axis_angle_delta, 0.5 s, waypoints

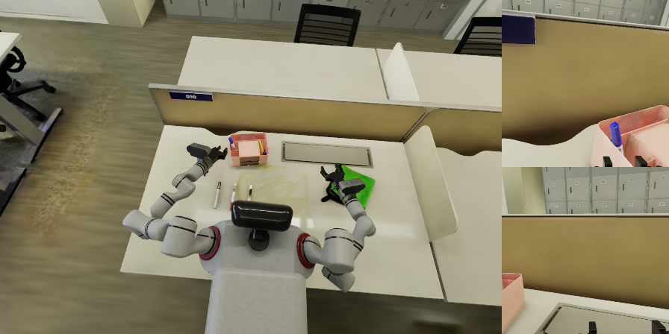R 429 -316 160, 92 29 -27, 30 -95 0, 63. L 502 199 135, 83 -33 -45, -32 -94 11, 29. Camera -191 26 1203, 49 2 -87, 8 -100 2

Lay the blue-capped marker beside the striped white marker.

left position: 6.3 -2.8 -0.9; rotation: -0.87 -0.40 0.28 18.7; gripper: 3.0
